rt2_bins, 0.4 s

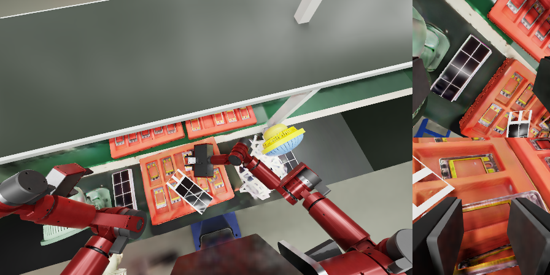R 428 45 108, 27 69 -67, 96 -25 13, 32. L 419 430 299, 27 1 -96, 64 -75 17, 78. Camera 275 -8 904, 30 -8 -95, -25 -97 0

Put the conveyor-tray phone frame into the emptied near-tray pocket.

0 151 155 128 118 115 136 131 128 128 128 128 128 128 1
